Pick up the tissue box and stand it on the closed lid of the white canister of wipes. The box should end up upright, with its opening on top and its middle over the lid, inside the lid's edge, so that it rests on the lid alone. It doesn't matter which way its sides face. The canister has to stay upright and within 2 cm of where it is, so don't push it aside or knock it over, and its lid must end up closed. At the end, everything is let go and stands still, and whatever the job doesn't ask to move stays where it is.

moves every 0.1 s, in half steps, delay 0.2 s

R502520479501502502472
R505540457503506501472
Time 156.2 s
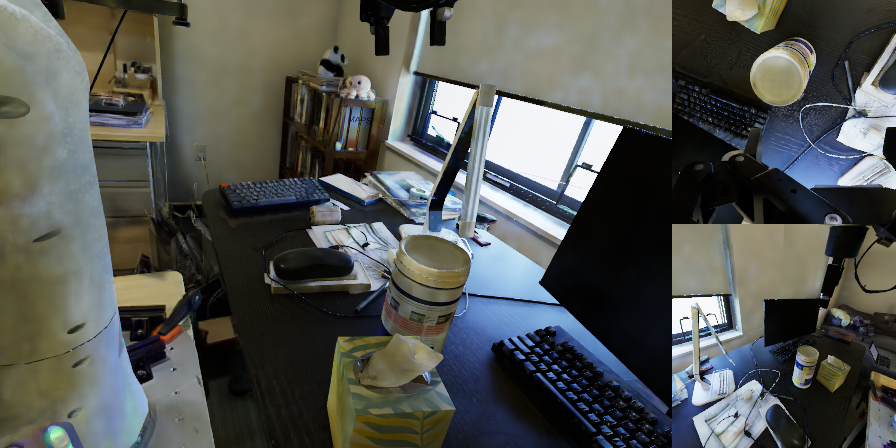C526 R525504383518597486442522578089e423436312

R507558438504510503475
R509566426505512502485
R506568420507514501495
R501546441506510499500
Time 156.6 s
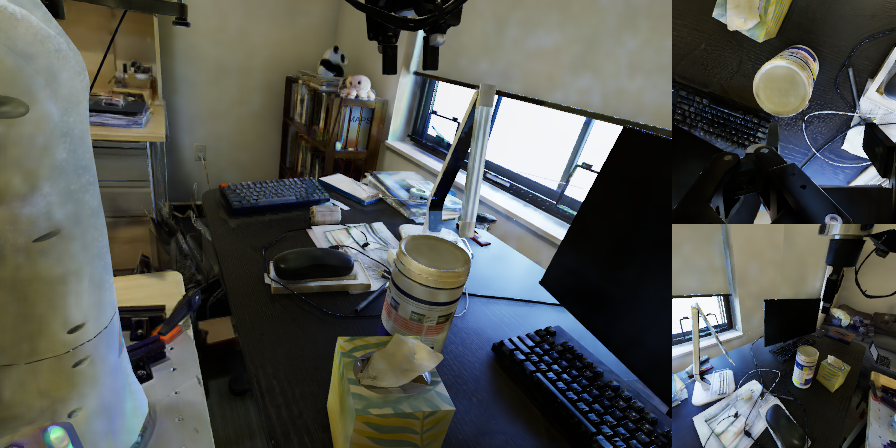C526 R526511377515598486444520581060e423436311

R499544442508508498500
R500548439509510500500
R503556431509512500500
R501544445509508500500
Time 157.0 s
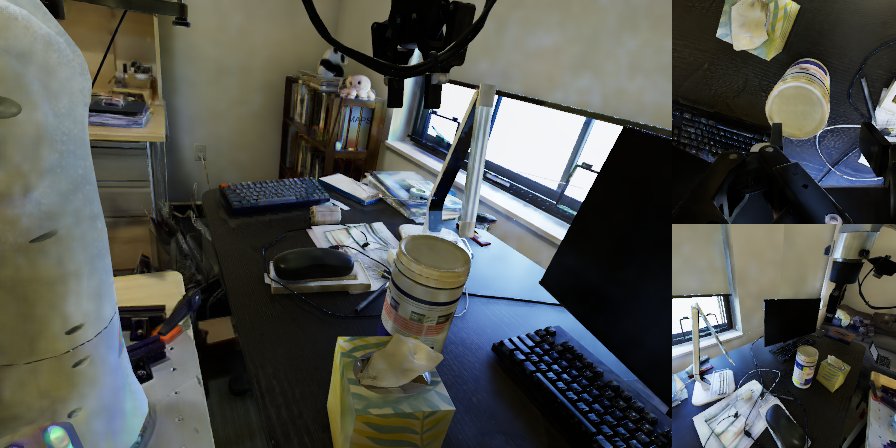C526 R527518369513598486449518584060e421437309

R501548445509508500500
R501550441509510500500
R501558432510512502500
R501544445509508500500
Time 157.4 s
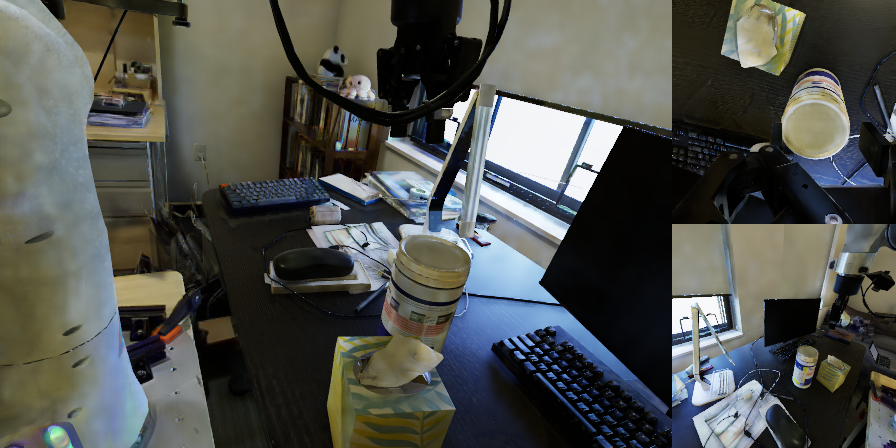C526 R528526360510599488454516587060e419437308

R501546445509508500500
R503550445509510500500
R503558436509512500500
R502544447508508498500
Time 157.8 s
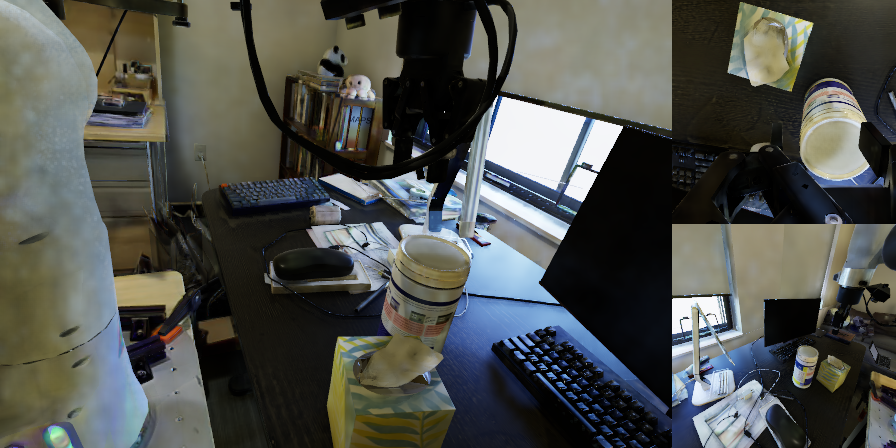C526 R528534352508599490460512591060e418438308

R504548446507508501500
R505552444507510501500
R507562436507512501500
R507550447506508499500
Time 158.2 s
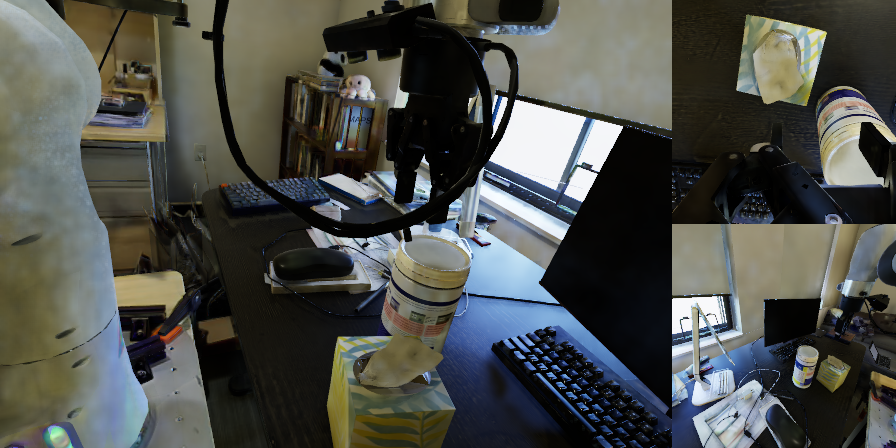C526 R529541344505600493465509593060e418438308

R507554447504508500500
R508558444504508500500
R510568436505510502500
R509554448504508503500
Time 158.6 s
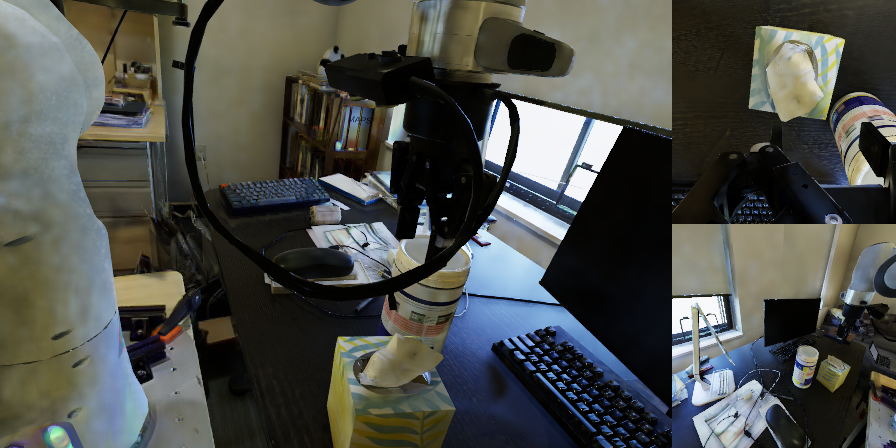C526 R529549336504600496471505596060e420437309

R509558448504508503500
R509564448503510501500
R510570445504510500500
R508560453503508501500
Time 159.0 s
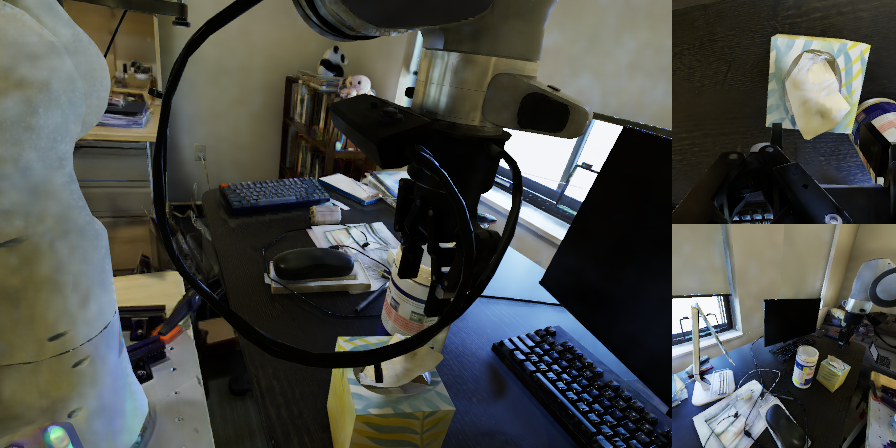C526 R530558329501600498477502597060e426435310

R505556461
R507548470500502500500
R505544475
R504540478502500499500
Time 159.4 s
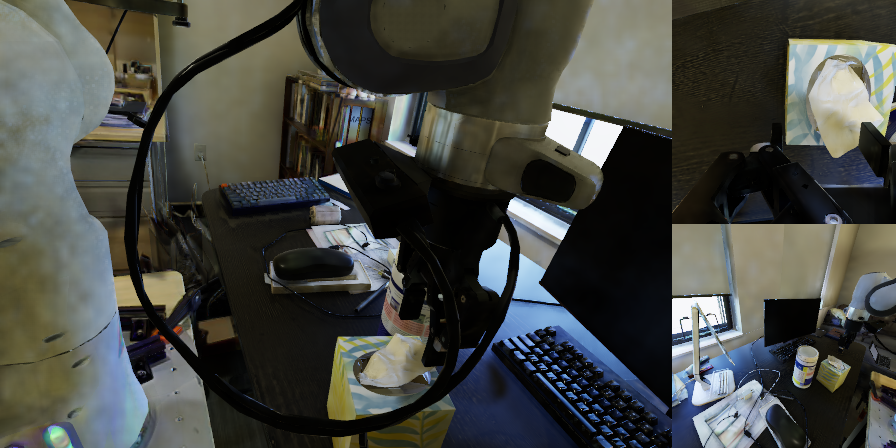C526 R530567323500600500482500598060e433434311

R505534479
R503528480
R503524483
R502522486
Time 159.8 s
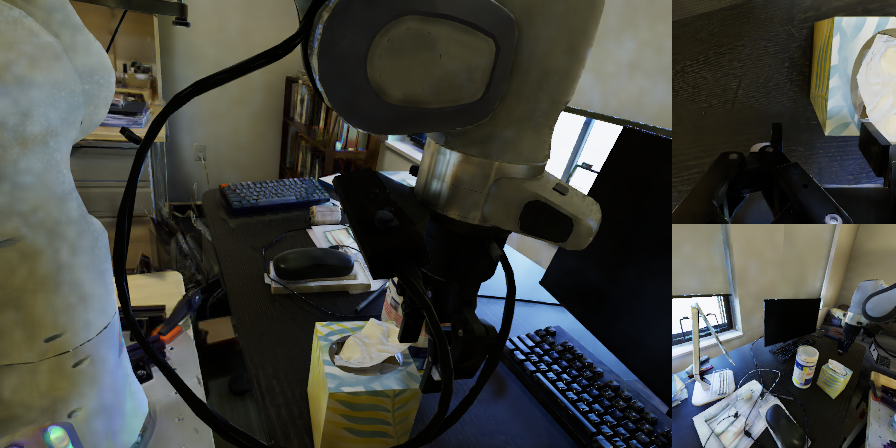C526 R531573321499600500483500599060e440433312

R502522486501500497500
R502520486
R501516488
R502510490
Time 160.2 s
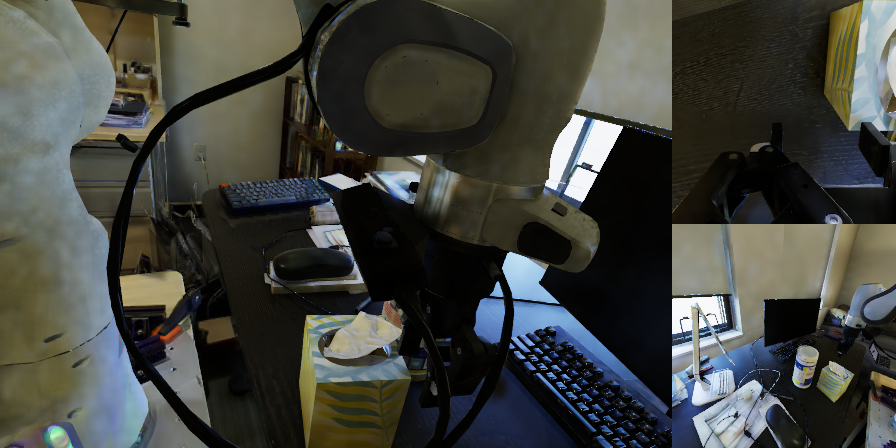C526 R531575320499600500483500599060e443433313

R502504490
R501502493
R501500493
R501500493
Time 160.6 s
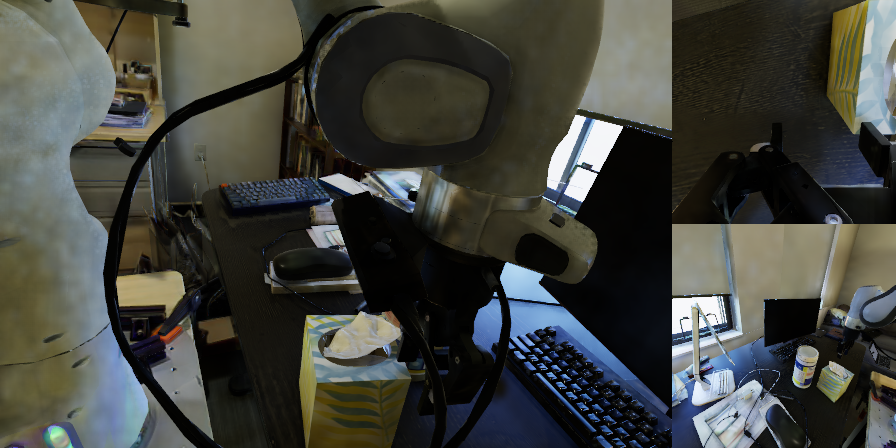C526 R531577319499600500484500599060e444433313

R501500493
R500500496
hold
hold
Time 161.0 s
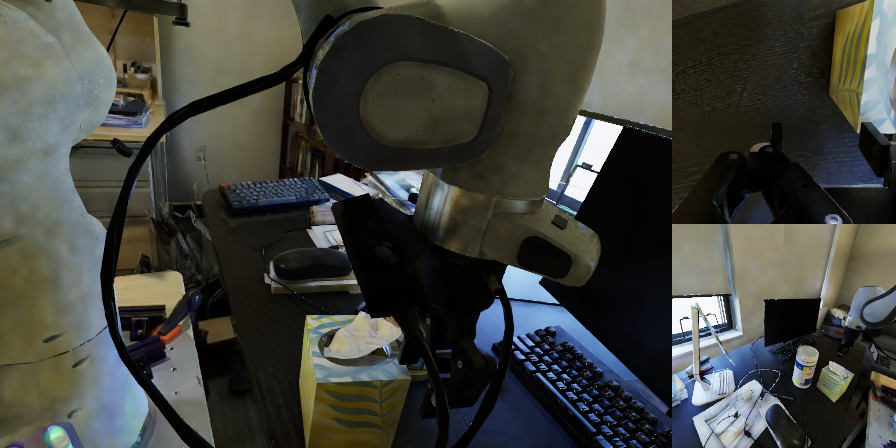C526 R531577318500600500483500599060e444433313

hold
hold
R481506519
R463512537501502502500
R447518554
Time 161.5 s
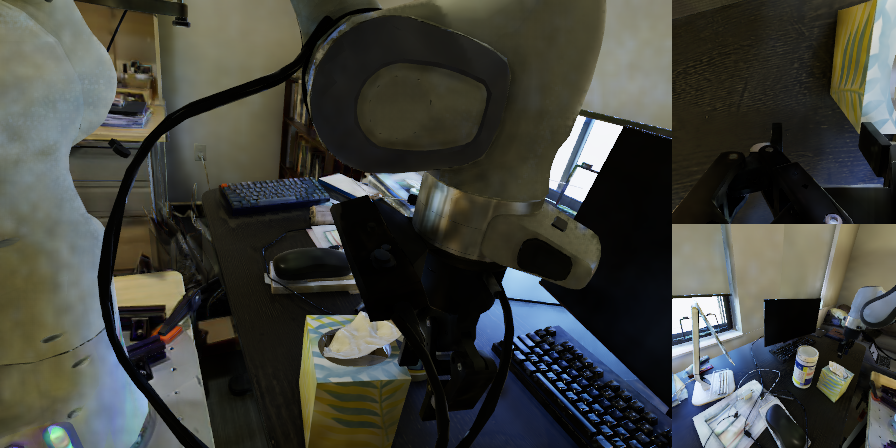C526 R531577318500600500483500599060e444433313

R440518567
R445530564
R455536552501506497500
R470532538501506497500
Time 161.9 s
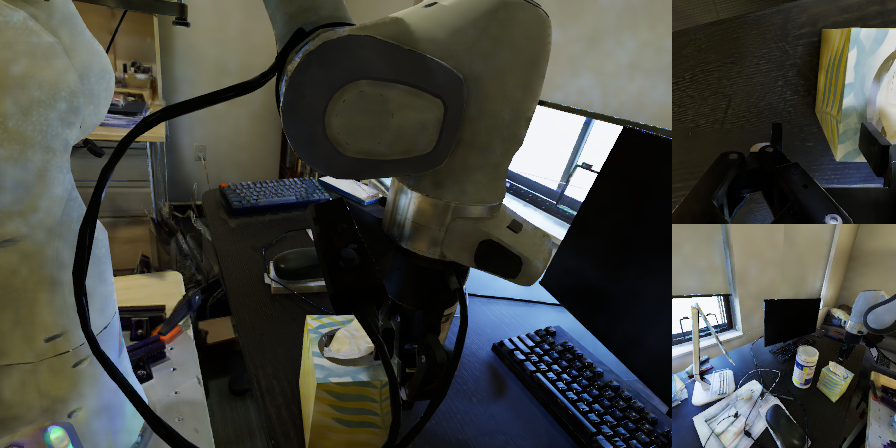C526 R525581324499600500482500598060e443433314

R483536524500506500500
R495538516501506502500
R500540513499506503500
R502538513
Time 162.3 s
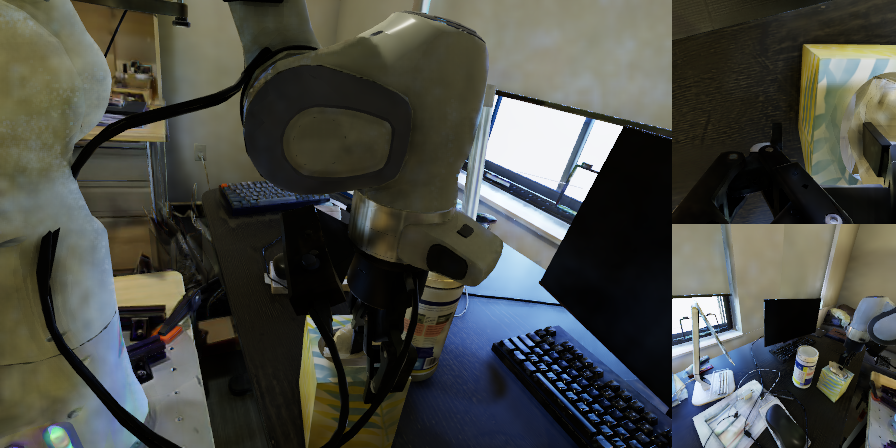C526 R520585328501600501482499598060e445433314

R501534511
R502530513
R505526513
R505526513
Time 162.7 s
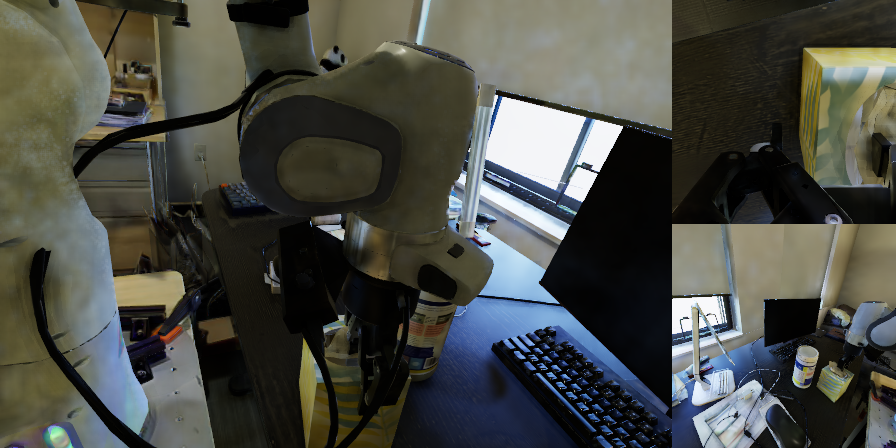C526 R519590328501600501483499599060e452433316

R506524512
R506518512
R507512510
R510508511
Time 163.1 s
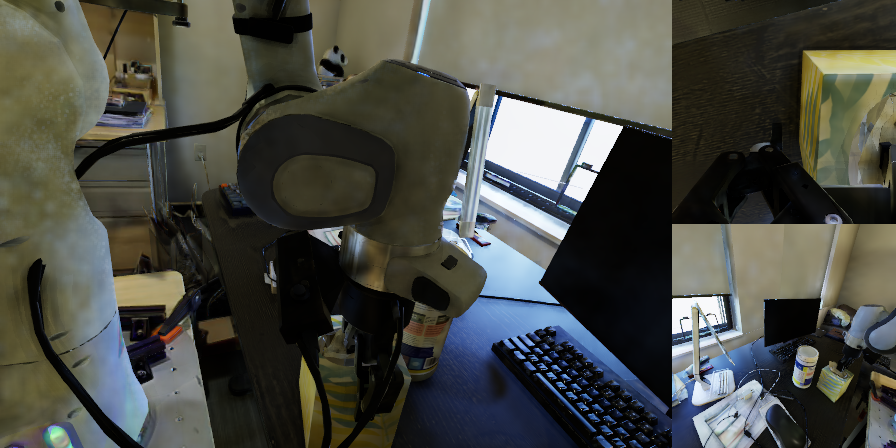C526 R519593328501600501484499599060e456433317

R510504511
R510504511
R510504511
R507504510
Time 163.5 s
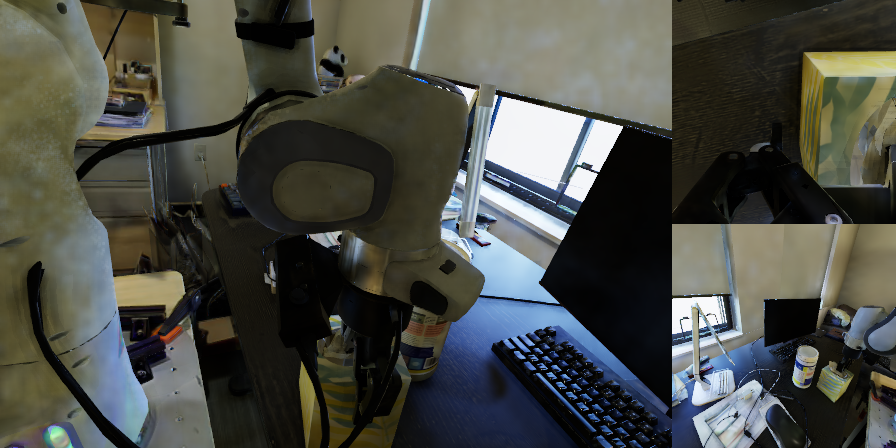C526 R519594328500600501484499599060e457434318

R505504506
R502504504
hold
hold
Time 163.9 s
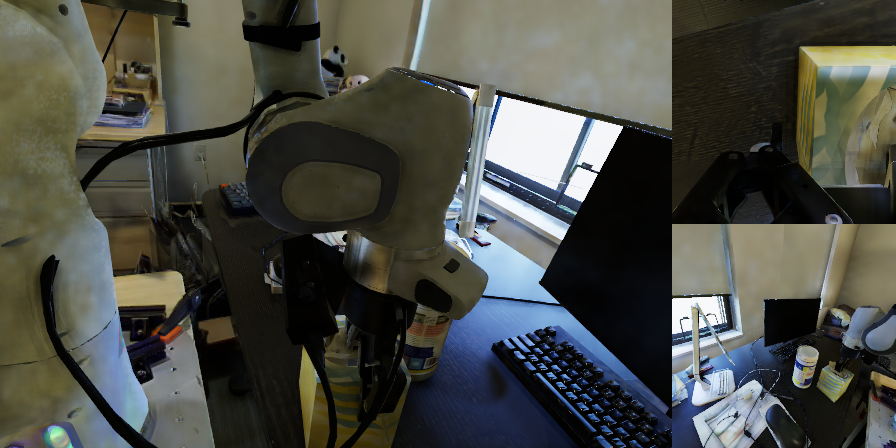C526 R520594329500600501484499599060e459434319

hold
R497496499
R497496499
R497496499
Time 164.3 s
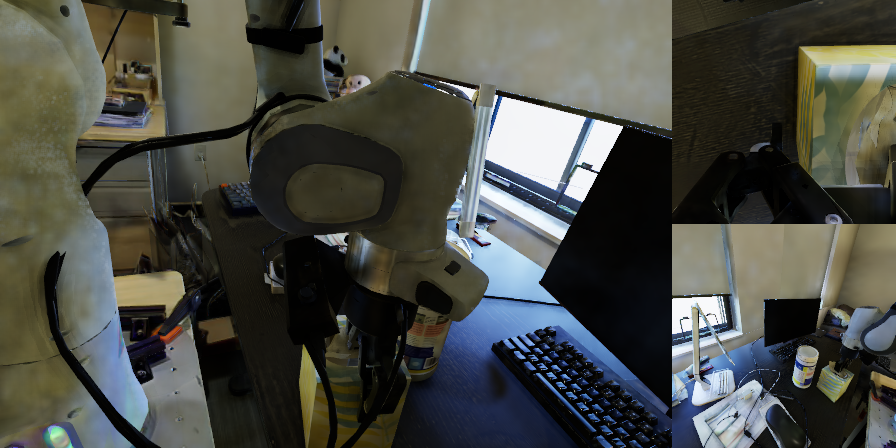C526 R520594330500600500485500599060e460434319

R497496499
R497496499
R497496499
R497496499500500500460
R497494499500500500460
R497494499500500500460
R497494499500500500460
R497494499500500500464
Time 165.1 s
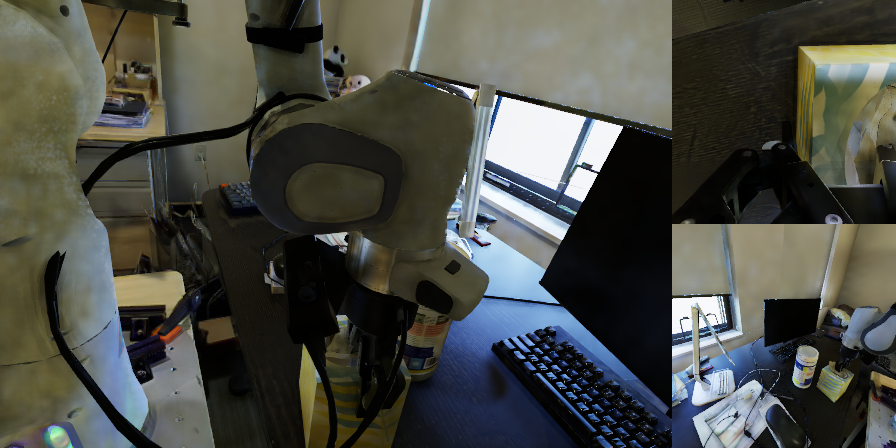C526 R520594330500600500485499599041e459434319

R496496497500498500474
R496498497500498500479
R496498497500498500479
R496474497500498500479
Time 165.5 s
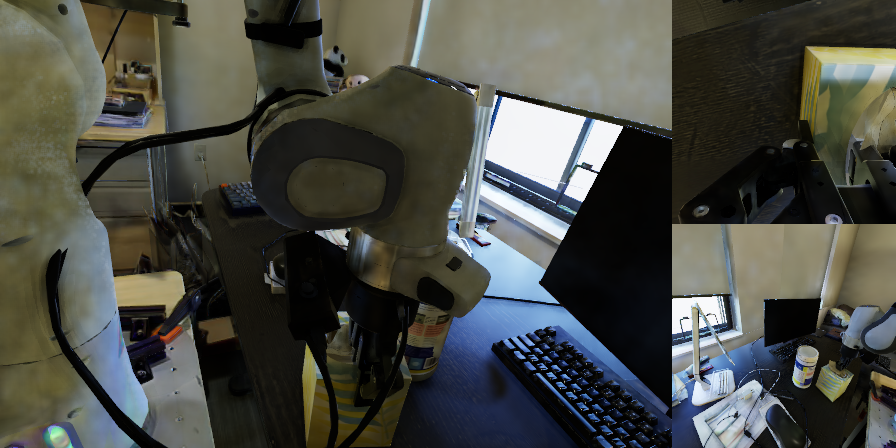C526 R520593330500600501485499599022e458434318

R496452497
R500408496
R502372495
R503342496
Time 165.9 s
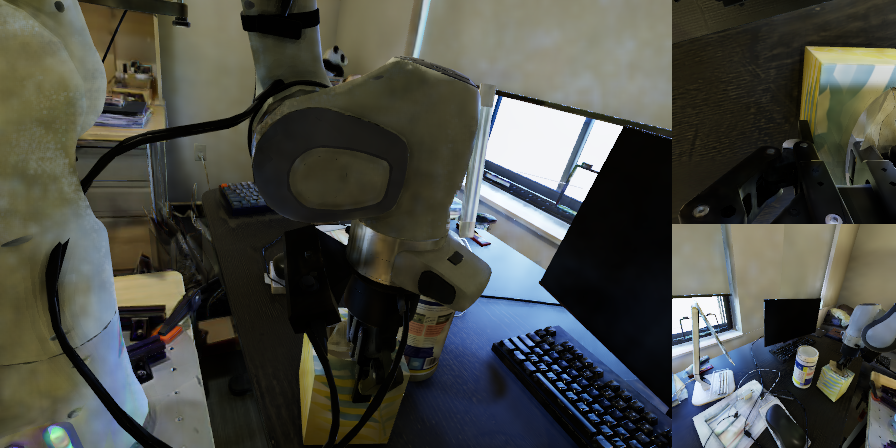C526 R519591330498600500484499599022e452433317

R504326495501502493490
R503320496500502491490
R503322496498502492490
R505326497498500492490
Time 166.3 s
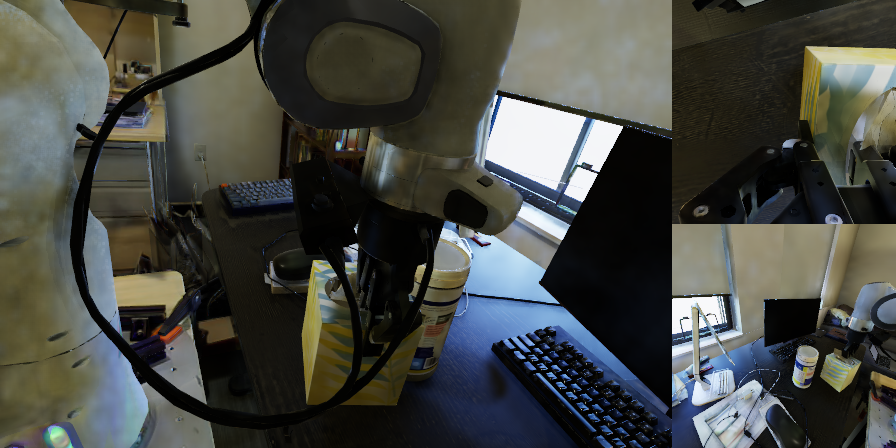C526 R519567329497600502484498599022e425436309

R509330500497500495490
R526346516
R542362534
R560410557
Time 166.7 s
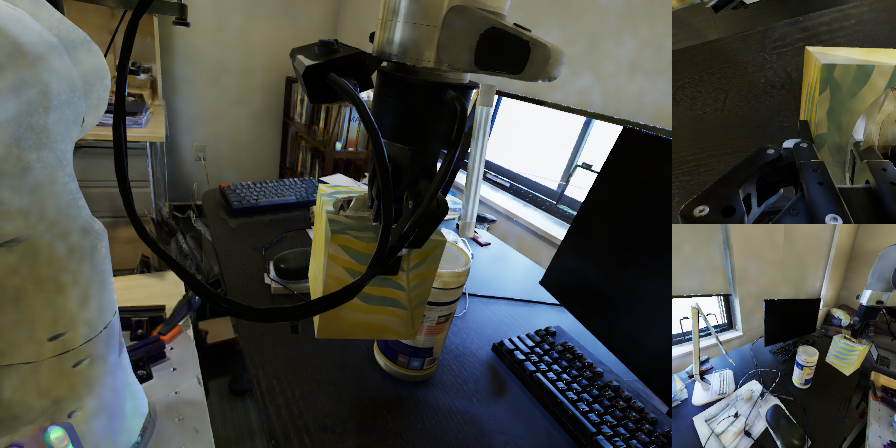C526 R518545329500600502484498599022e407443305

R573454577
R581488589
R571504576499500507490
R580510578
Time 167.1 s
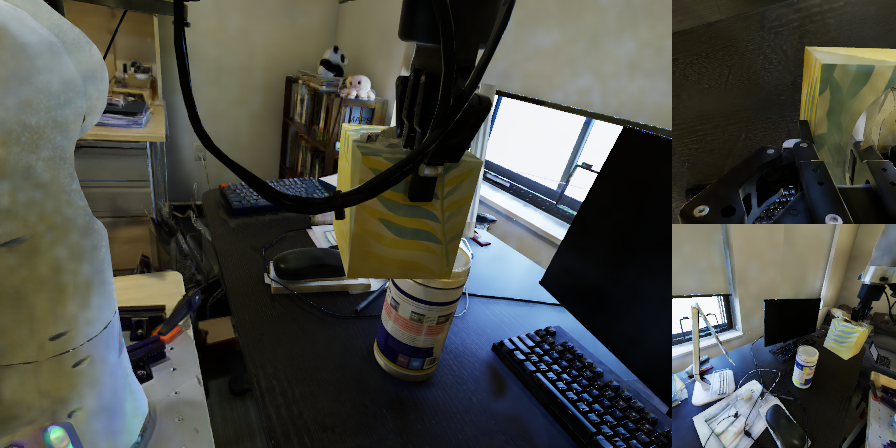C526 R524530335503600500484500599022e408443306

R588512583
R595512593
R584512581
R581522580
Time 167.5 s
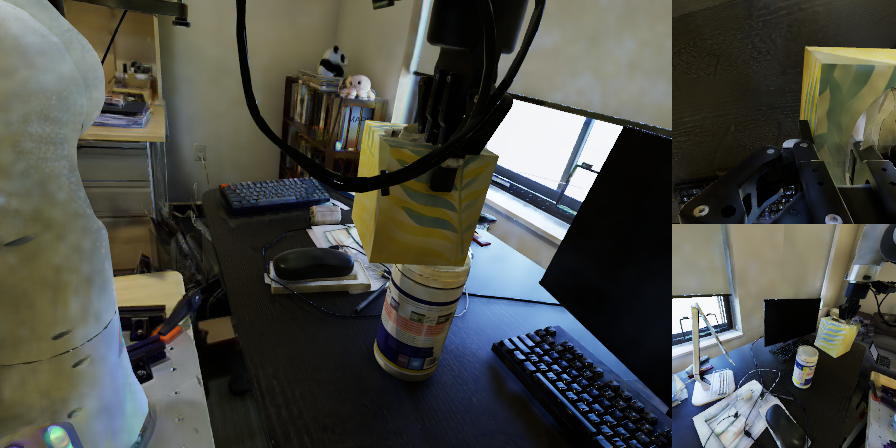C526 R531530342501600499484501599022e418438308

R577528575
R573532573
R567532569
R555526559
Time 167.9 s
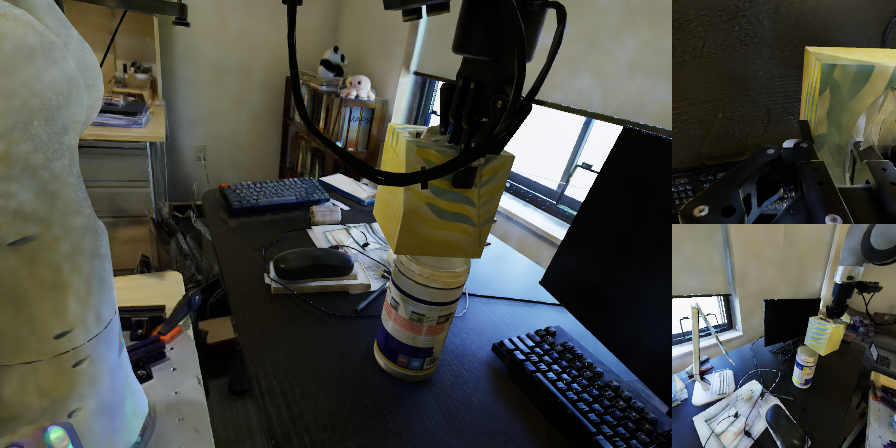C526 R539532350500600499484502599022e428435312

R545530549
R536532540
R532532535
R529532535
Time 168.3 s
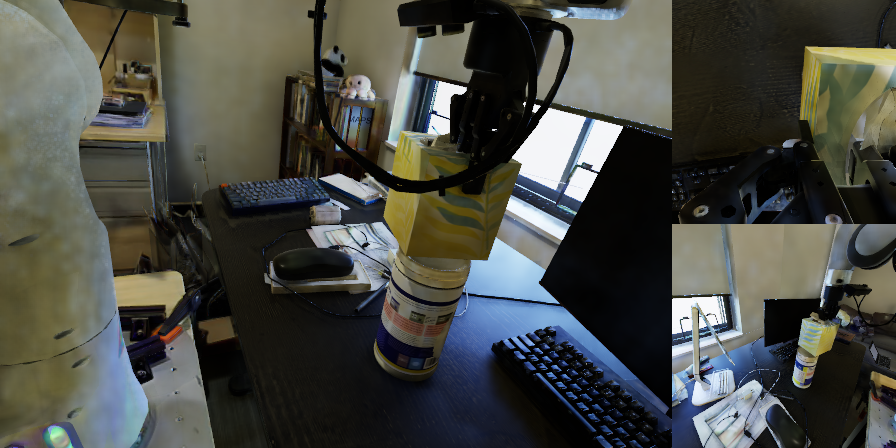C526 R543535354500600498484502599022e436433315

R526532534
R524532535
R524534533
R521530532
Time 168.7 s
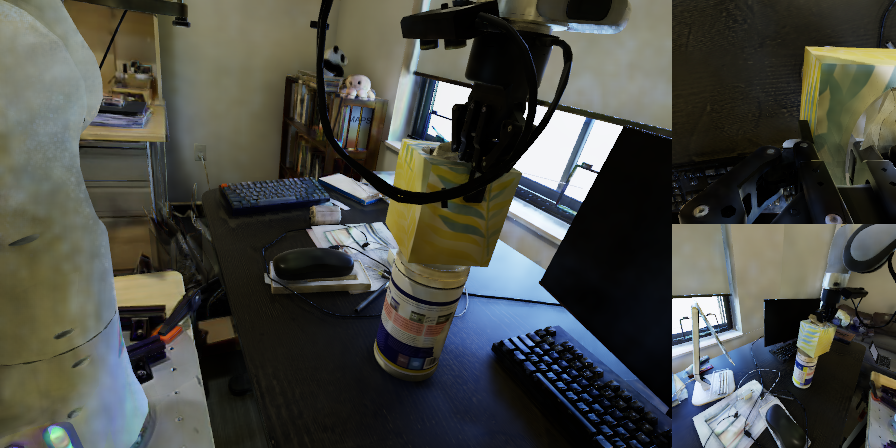C526 R545537355500600498484502599022e438433316

R520526530
R519522528506502499490
R517518529506502499490
R517518529
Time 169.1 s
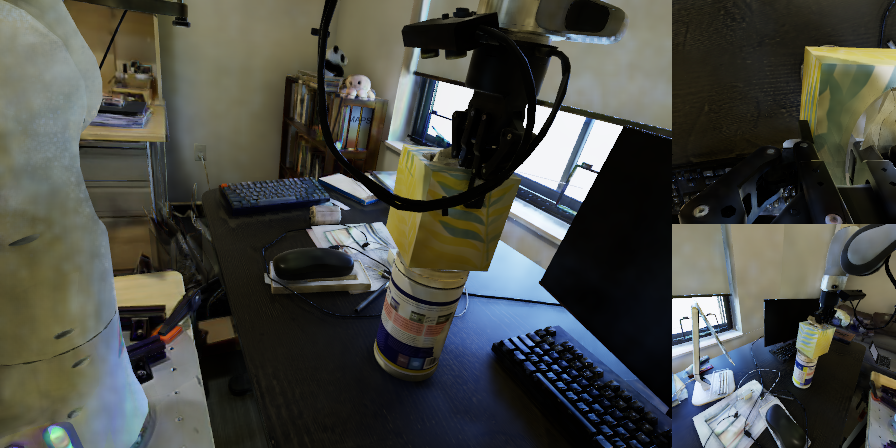C526 R545539355499600498484502599022e440433316

R518518527
R515516521
R512512514
R507504510
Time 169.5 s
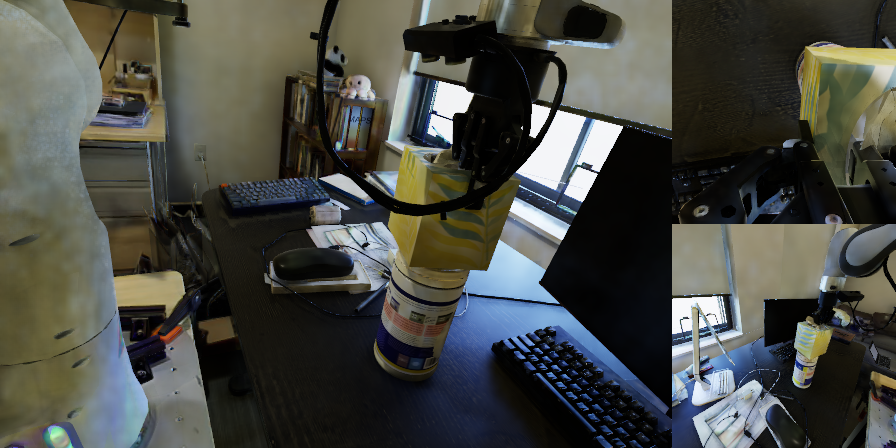C526 R546540357500600500485500599022e441433317

R505498506
R502496504
hold
hold
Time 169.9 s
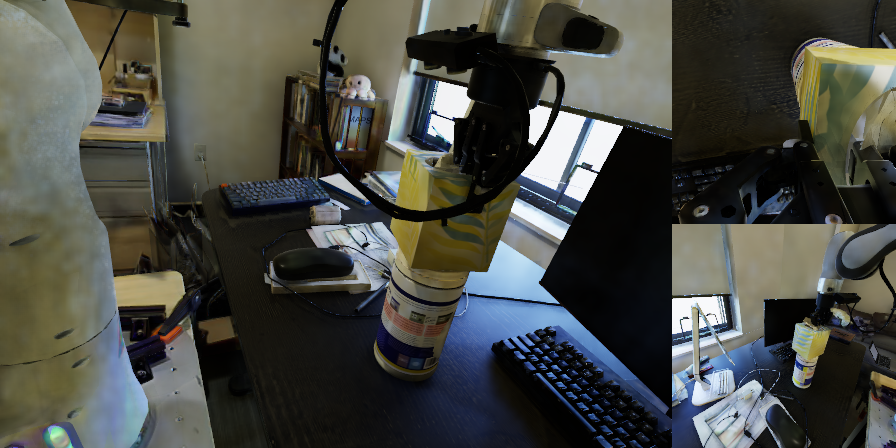C526 R547542359500600501485499599022e443433318

hold
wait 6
R498498496500500500540
R498496496500500500540
R498494496500500500540
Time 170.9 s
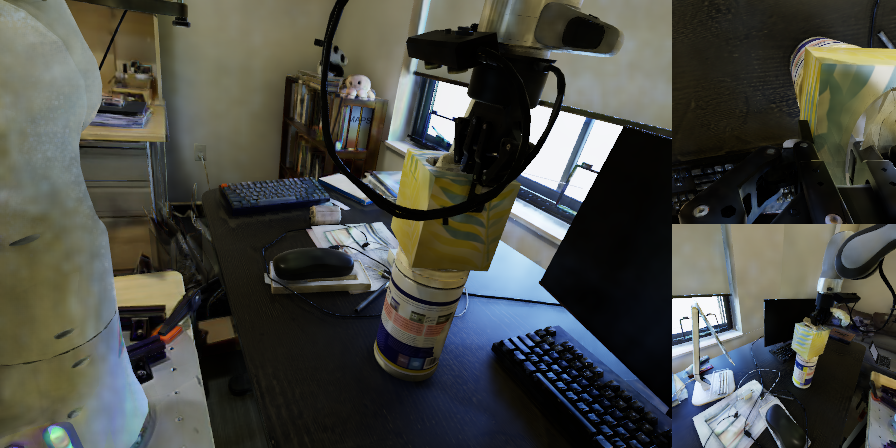C526 R548541359500600501485499599022e443433318

R496492497500500500540
R496474497498500501540
R495460496498500501538
R495424496498500501529
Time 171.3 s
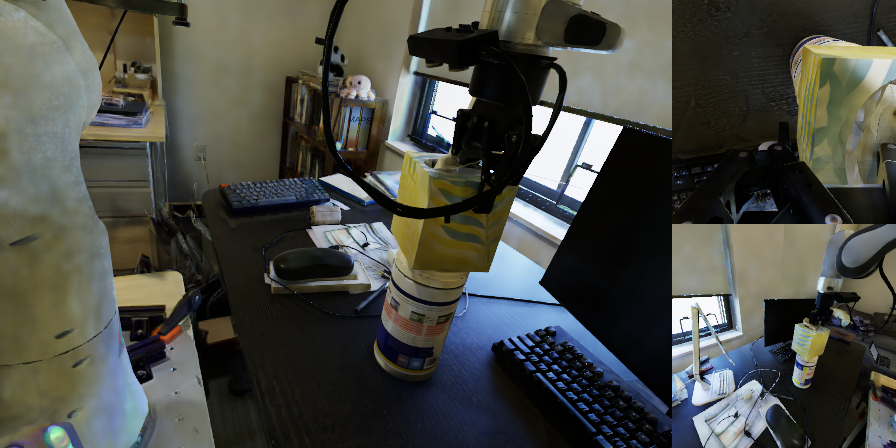C526 R548541359500600501485499599055e442433318

R495396496498500501519
R495376494498500501510
R495370494
R495412494
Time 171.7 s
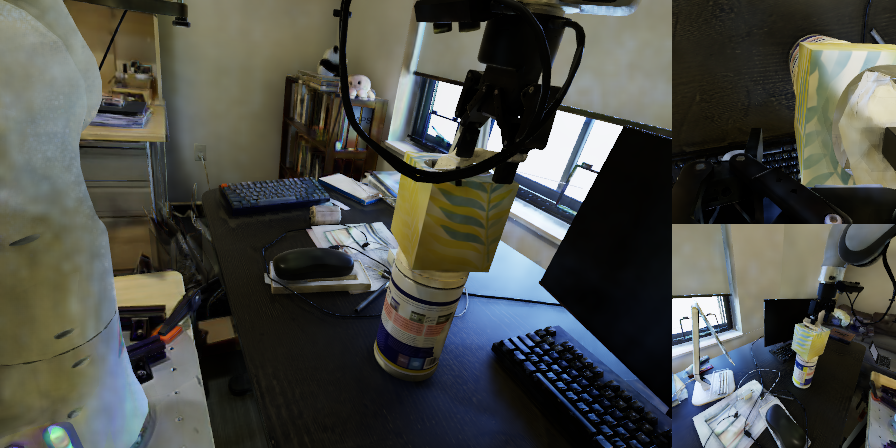C526 R548530360500600501485499599088e440433316

R496454493
R498490492
R499508494
R499510494
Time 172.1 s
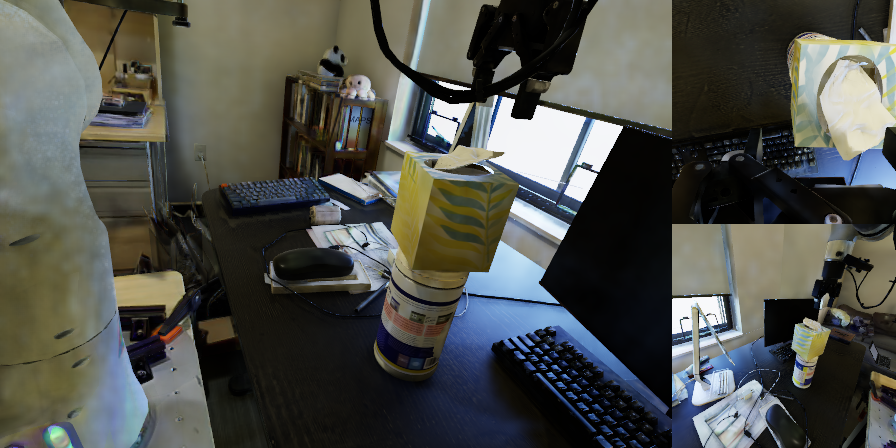C526 R547515360501600501484499599088e435433315

R501510493
R502508495
R504506494
R504502494
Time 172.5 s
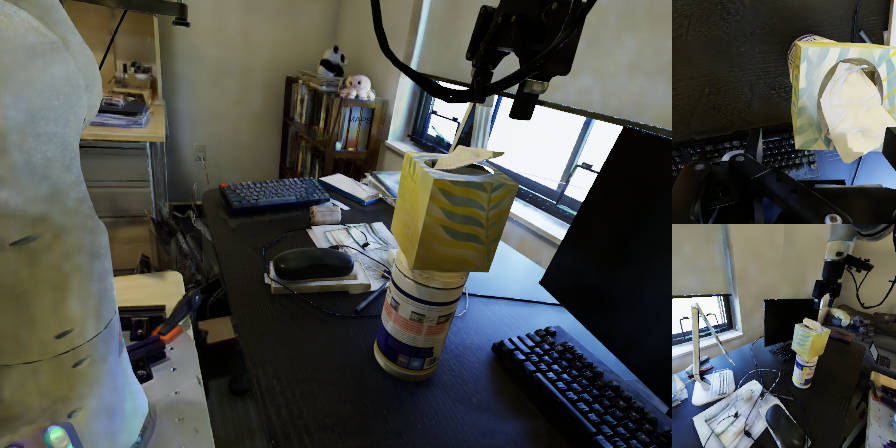C526 R547516360500600501484499599088e436433315

R504500494
R503498496
R503496496
R501496497
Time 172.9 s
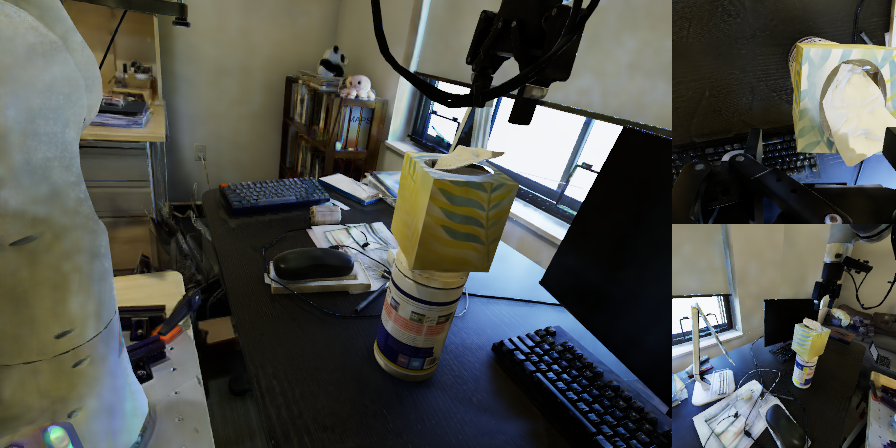C526 R547517359500600501485499599088e436433315

hold
hold
hold
hold
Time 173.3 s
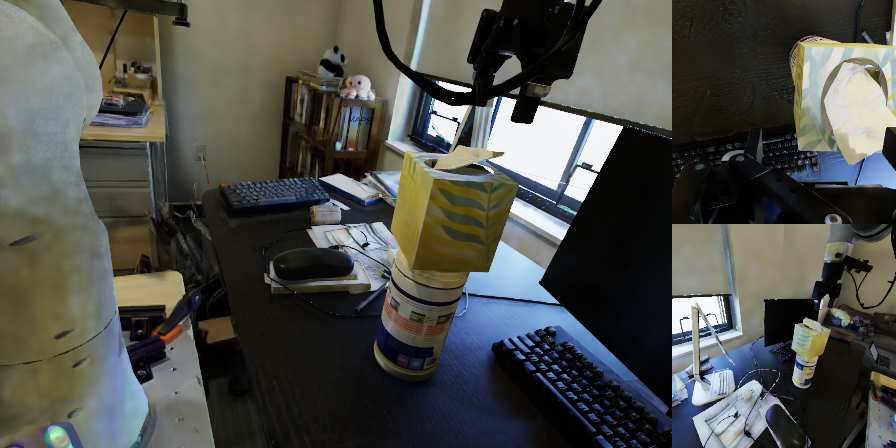C526 R547516359500600500485500599088e436433315

hold
hold
hold
hold
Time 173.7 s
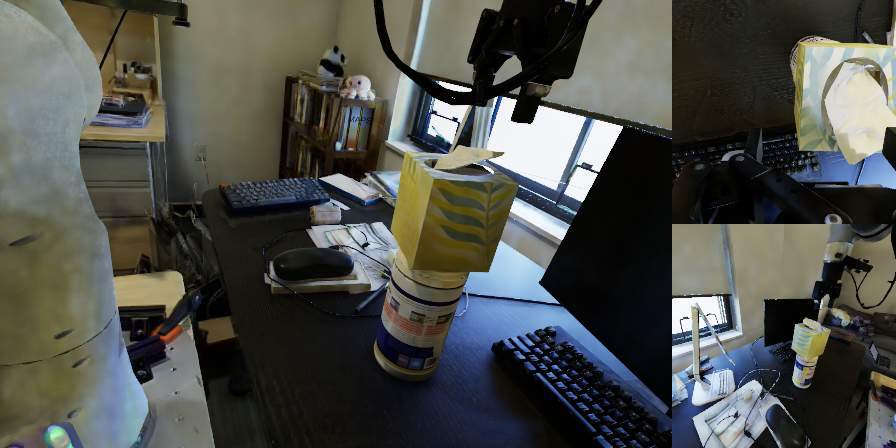C526 R547516359500600500485500599088e436433315

hold
hold
hold
hold
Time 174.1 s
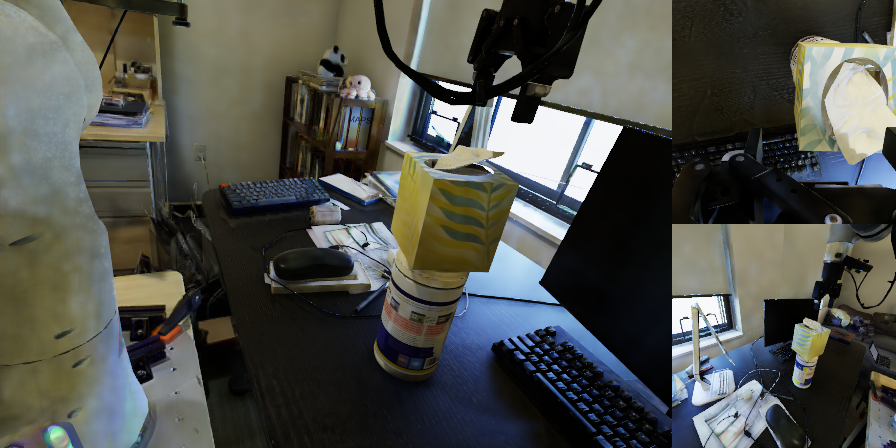C526 R547516359500600500485500599088e436433315

hold
hold
hold
hold
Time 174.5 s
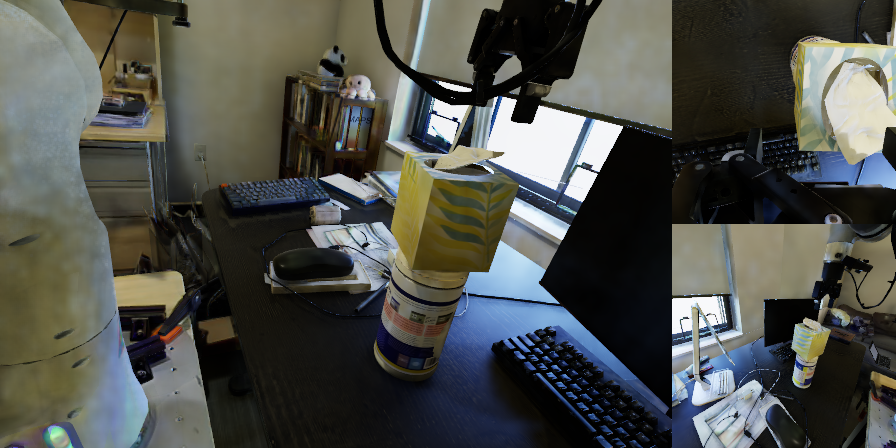C526 R547516359500600500485500599088e436433315

done
